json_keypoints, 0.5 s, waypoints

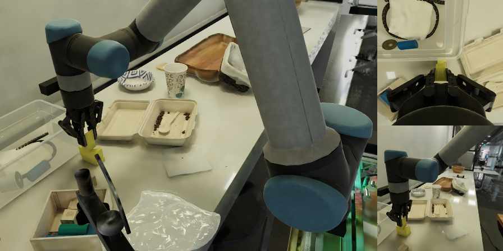R 580 24 86, 0 0 -100, -14 -99 0, 27. Camera 69 553 580, 32 -77 -56, -93 -38 0
{"arm": {"points": [579.8, 24.2, 206.4, 583.0, 47.1, 86.3, 576.4, 0.4, 86.5]}}

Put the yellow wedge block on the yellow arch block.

{"arm": {"points": [579.7, 24.4, 208.7, 584.5, 58.9, 88.6, 574.5, -10.7, 88.8]}}
